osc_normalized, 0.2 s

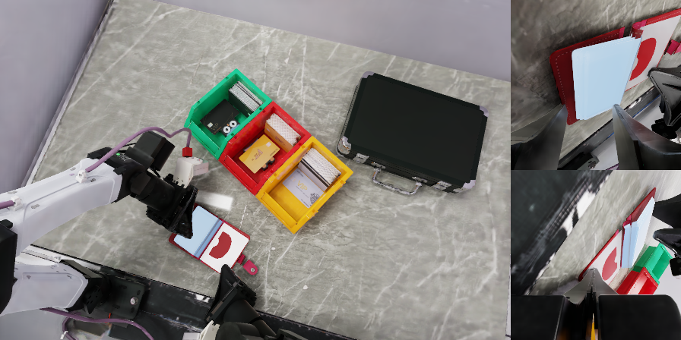R 103 56 13, 35 73 -59, 25 54 81, 0. L 177 171 26, -10 -55 -83, -22 -80 56, 49. Camera 143 -4 766, 26 7 -96, 27 -96 0

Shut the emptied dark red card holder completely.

[-0.001, 0.000, 0.003, 0.000, 0.000, 0.000, 1.00, 0.000, 0.002, 0.000, 0.000, 0.000, 0.000, -0.18]
